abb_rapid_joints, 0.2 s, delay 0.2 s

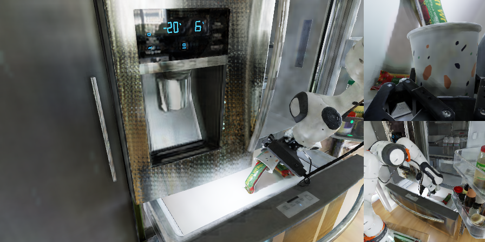R joints -34 31 8 -112 -163 181 -139, 575 -249 -55, 56 -23 -80, 83 13 54, 75. Camera 270 553 500, 66 -62 -43, -69 -72 -3
MoveAbsJ [-33.7,30.6,7.5,-111.7,-163.3,181.4,-139.0], vmax, fine, tool0;
g_MoveTo 74.9;

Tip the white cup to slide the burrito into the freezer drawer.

MoveAbsJ [-43.0,30.8,11.3,-109.6,-160.6,186.6,-146.1], vmax, fine, tool0;
g_MoveTo 75.0;
